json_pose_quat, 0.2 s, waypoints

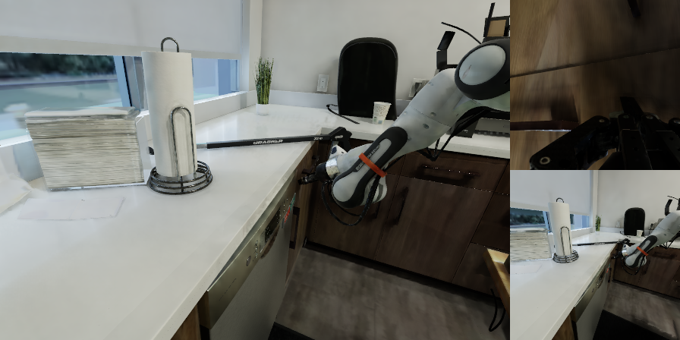R 677 -410 -129, 75 -30 -60, 37 93 -1, 0. Camera 416 469 309, 44 -80 -40, -87 -49 3
{"arm": {"position": [0.677, -0.410, -0.129], "rotation": [0.441, 0.165, 0.878, -0.087], "gripper": 0.000}}

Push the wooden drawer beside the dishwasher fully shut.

{"arm": {"position": [0.692, -0.405, -0.137], "rotation": [0.429, 0.167, 0.884, -0.083]}}
